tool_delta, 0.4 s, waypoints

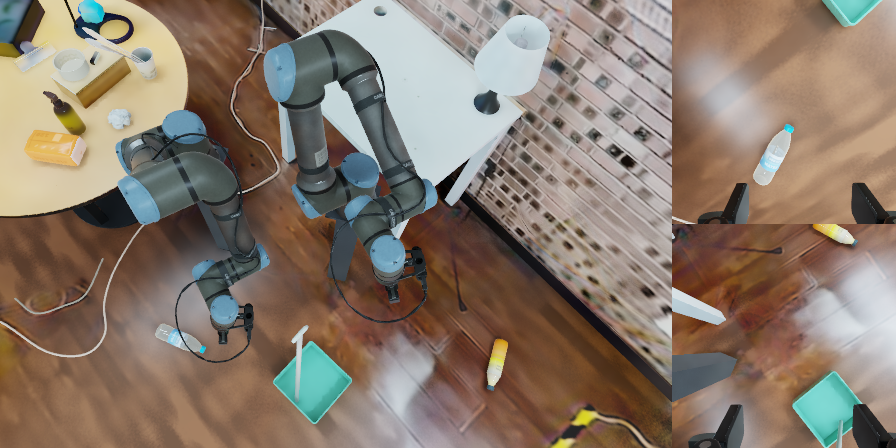R 235 1265 372, 21 98 6, 16 3 -99, 72. L -282 1621 309, -15 99 2, 8 3 -100, 70. Camera 2200, 6 92 40, 100 -6 0

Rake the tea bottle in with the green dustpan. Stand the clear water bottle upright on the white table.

R330524508484484469490 L421489646507491525513
